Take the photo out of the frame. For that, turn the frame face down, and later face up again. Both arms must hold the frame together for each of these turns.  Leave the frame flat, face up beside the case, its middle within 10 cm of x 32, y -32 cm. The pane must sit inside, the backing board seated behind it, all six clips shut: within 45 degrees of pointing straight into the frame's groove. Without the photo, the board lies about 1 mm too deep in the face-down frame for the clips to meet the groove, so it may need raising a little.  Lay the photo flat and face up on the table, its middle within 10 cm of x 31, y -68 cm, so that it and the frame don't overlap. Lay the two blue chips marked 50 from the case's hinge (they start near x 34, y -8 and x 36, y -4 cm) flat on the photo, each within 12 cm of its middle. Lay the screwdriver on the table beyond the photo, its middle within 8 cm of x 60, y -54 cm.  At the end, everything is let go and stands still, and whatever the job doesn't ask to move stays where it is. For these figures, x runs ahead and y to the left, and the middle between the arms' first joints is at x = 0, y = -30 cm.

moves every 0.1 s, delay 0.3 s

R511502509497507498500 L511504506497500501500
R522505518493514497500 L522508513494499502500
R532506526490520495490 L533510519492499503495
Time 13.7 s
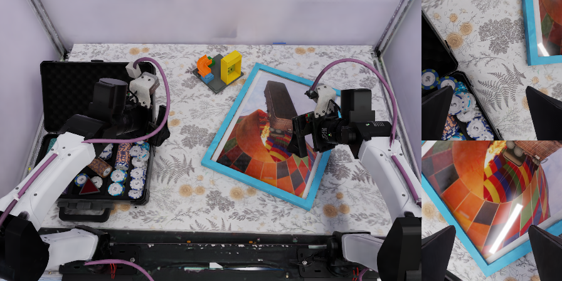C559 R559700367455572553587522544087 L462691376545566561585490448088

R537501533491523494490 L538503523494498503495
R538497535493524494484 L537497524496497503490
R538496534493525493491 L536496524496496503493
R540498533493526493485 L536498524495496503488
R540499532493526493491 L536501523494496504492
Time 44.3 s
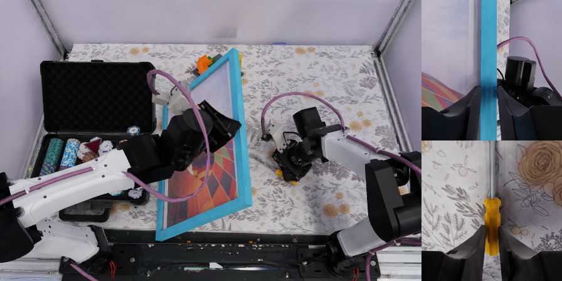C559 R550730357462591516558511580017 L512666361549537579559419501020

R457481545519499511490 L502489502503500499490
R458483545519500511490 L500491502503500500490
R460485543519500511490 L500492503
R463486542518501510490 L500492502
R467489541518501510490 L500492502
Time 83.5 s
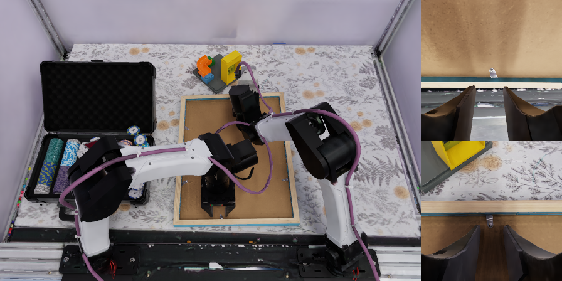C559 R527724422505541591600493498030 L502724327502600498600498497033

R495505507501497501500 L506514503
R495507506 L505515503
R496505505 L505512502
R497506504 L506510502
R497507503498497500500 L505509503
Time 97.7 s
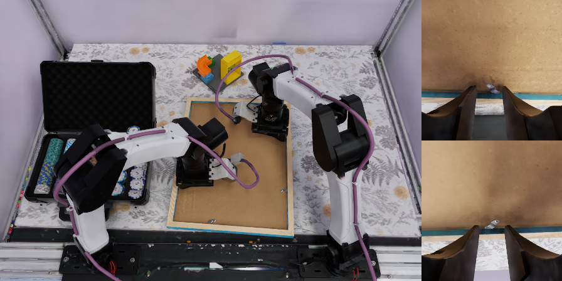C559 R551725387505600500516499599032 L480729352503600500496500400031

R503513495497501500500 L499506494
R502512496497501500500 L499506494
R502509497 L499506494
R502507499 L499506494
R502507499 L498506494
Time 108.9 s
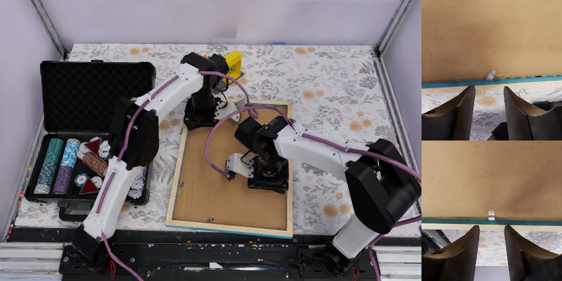C559 R545721344506600498511502599032 L485724398502600498480498402034

L501496501
L501496501
L501496500
L501498500
hold
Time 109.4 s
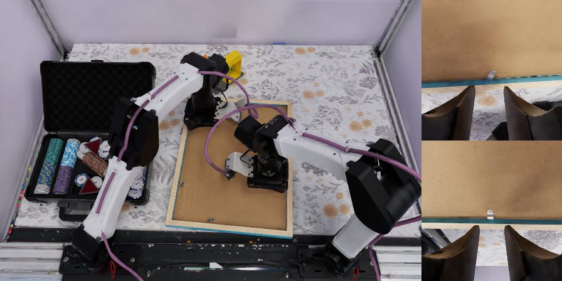C559 R545721344505600498511501599032 L485724398502600498480499402034

hold
L500502500
L500502500
L500502500
L500502500
L500502500
hold
L500502500
L500502500
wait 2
R502505498 L501507500499501500500
R504510497501502501500 L501512500499502500500
R504510497 L501512500
R504513496 L501516499
R503513498 L500518498
R502514499 L500520498
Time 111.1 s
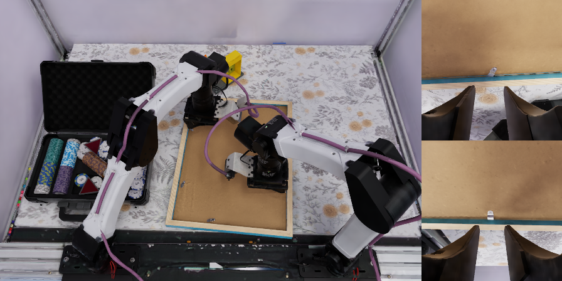C559 R545721344506600498511502599032 L485723398502600499480500402034

R502514499 L500518498
R502513499 L501517499
R502515499 L501518499
R503515498 L501519499
R503513498 L501516499
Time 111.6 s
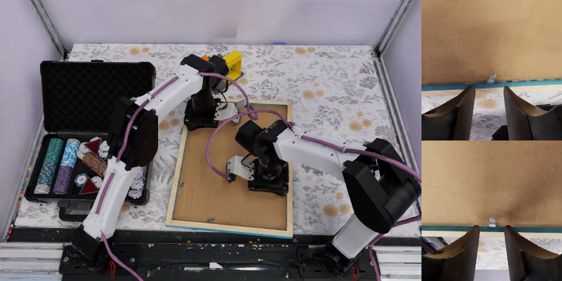C559 R545724344505600499511501599032 L485726398502600499480500402034

R503510498 L501514498
R503508498 L501512498
R503507498 L500512497497502500500
R503507498 L500511497497502501500
R503506498 L500511497497502501500
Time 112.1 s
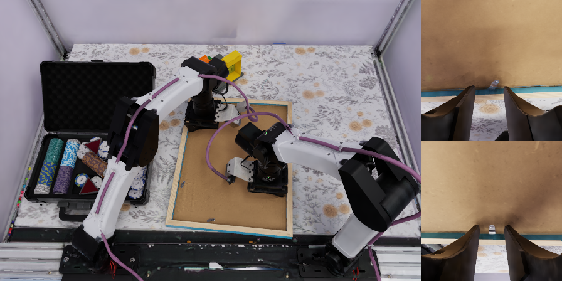C559 R545726344505600498511501599032 L486728399503600500480500402034

R503503498 L500511497497502501500
R503503498 L500511497
R502503498 L500511497
R502503498 L500511497
R502503498 L500510497
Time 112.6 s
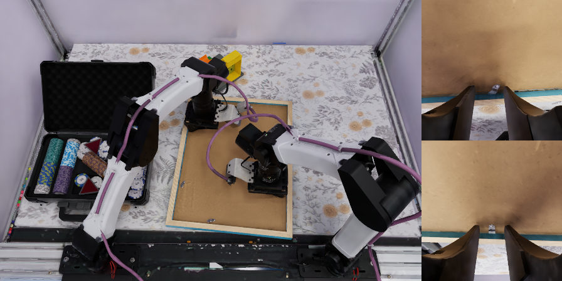C559 R545728344505600499511501599032 L486728399503600500480500402034

R503503498 L500509497
R503504498 L500507497
R503505498 L501505498
R503506498 L501504498
R503506498 L501503498
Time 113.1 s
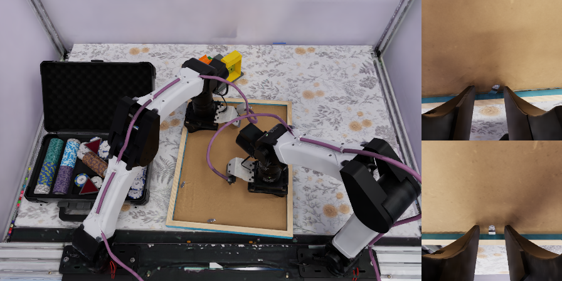C559 R546727344504600500511499599032 L485729399502600499478499402034

R503506498 L501503498
R503506498 L501503498
R503506498 L501503498
R503506498 L501503498
R503506498 L501503498
R503506498 L501503498
R503506498 L501503498
R503506498 L501503498
R504503498498501498486 L499501497500507499493
R505500498498502498486 L498498497501515500493
R505502498498503498471 L498499495501522500489
R505504497498503498480 L499499495501526500492
R504504497498502498489 L499499495501528500490
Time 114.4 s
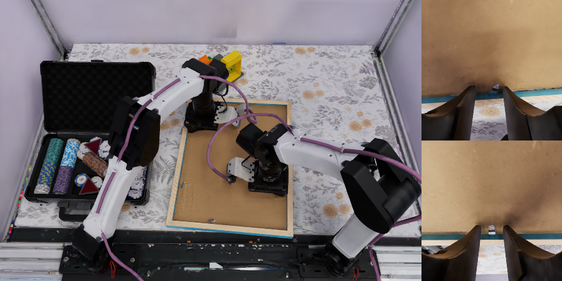C559 R546727344505600500512499599019 L485729398502600499474499403030

R500500500500500500493 L500500500500500500494
R500500500500500500493 L500500500500500500495
R500500500500500500493 L500500503500493501500
L501500502501495500500
L501500502501496500500
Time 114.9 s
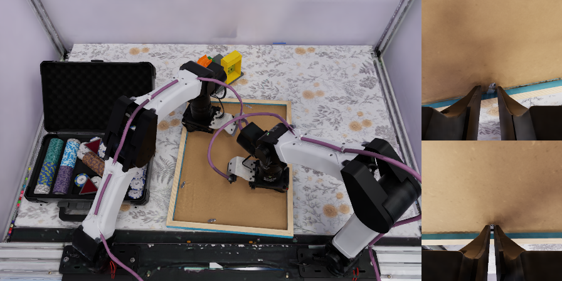C559 R546727344505600500513500599007 L485729397502600497461498408019

L501500502501496500500
L501500502501496500500
L501500502501497500500
L501500502501497500500
hold
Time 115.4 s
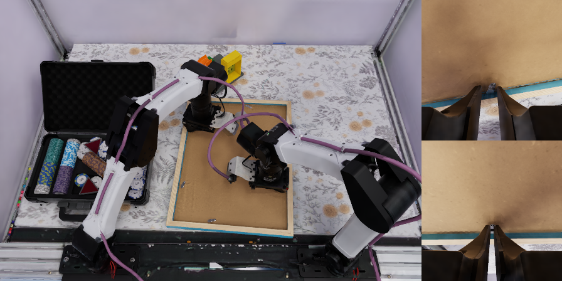C559 R546727344505600500513500599007 L485729397501600496463497407019

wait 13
L501498502
L502497502
L502497502
L502497502
L502488502
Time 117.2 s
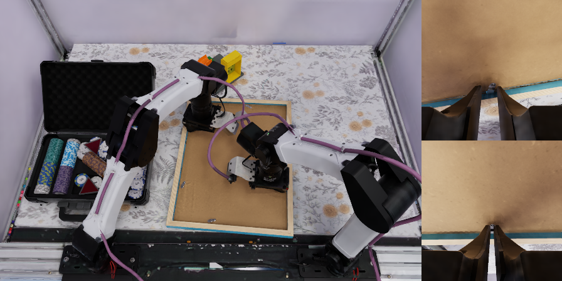C559 R546727344505600500513500599007 L485729397501600496464497407019

L502480502
L502474502
L501468502503499499500
L501468502504499498500
L501471501504499498500
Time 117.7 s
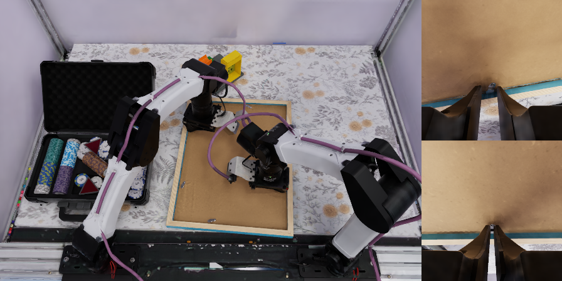C559 R546727344505600500513500599007 L485729397500600494465495407019

L500476501504495499506
L501478502504490499506
L501480504505487498511
L501482505505484498508
L501484503504488499505
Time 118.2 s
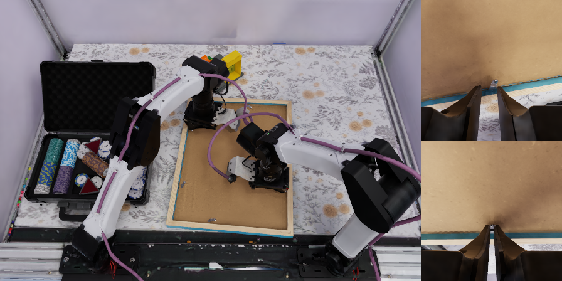C559 R546727344504600500513500599007 L485727398501600495466496406021

L501484504504492499500
L501483505504495499500
L500481505505497499500
L500480505505498499500
L500480504505498499500
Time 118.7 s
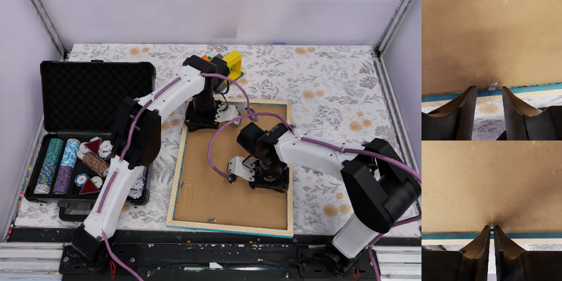C559 R546727344504600500513500599007 L486728398501600496478496403031

L500480504505499499500
L500481504504499499500
L500482504504500499500
L499483503504500499500
L498488500
